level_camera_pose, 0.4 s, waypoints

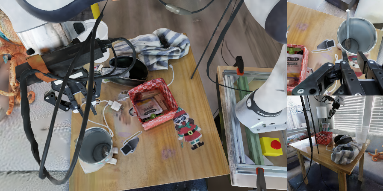R -139 441 179, 26 84 -48, -89 2 -46, 24. Camera 649, 0 89 45, 100 0 0
R465610295526584452411502454024

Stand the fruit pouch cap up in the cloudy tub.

R492619309513596475411500454029
